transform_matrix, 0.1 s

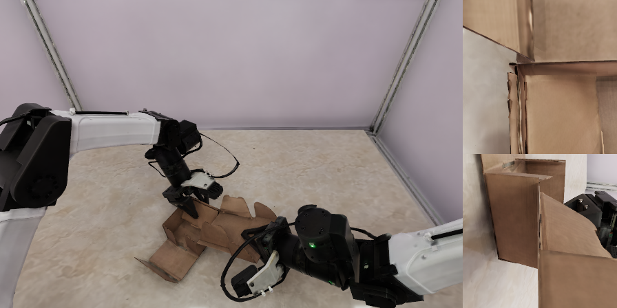R 201 -30 114, 56 72 -41, 20 36 91, 1. L 318 88 52, -30 -43 -85, -85 53 4, 40. Camera -86 4 580, 76 0 -65, 0 -100 0
right matrix: -0.806 0.205 0.555 0.201 0.590 0.361 0.723 -0.030 -0.052 0.910 -0.411 0.114; gripper: 0.001
left matrix: -0.431 -0.849 -0.304 0.318 -0.733 0.526 -0.431 0.088 0.526 0.037 -0.850 0.052; gripper: 0.040

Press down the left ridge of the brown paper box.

right matrix: -0.806 0.206 0.555 0.200 0.589 0.360 0.723 -0.030 -0.050 0.910 -0.412 0.114; gripper: 0.000
left matrix: -0.440 -0.850 -0.290 0.311 -0.715 0.527 -0.460 0.081 0.543 0.005 -0.840 0.052; gripper: 0.030
